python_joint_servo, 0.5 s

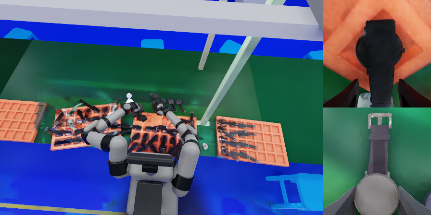R joints -29 7 -47 -65 37 28 9, 577 51 15, 62 39 -68, 52 -85 -1, 43. L joints -33 48 -49 -105 -48 -6 -76, 452 183 45, 9 9 -99, -70 72 0, 43. Camera -126 -37 1303, 46 2 -89, 9 -100 2
right.servo_j([-0.514, 0.114, -0.812, -1.141, 0.648, 0.485, 0.157])
right.gripper.move(0.043)
left.servo_j([-0.583, 0.843, -0.855, -1.824, -0.839, -0.099, -1.334])
left.gripper.move(0.043)

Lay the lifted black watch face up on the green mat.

right.servo_j([-0.514, 0.112, -0.812, -1.136, 0.646, 0.478, 0.154])
right.gripper.move(0.032)
left.servo_j([-0.579, 0.842, -0.855, -1.823, -0.844, -0.102, -1.334])
left.gripper.move(0.044)
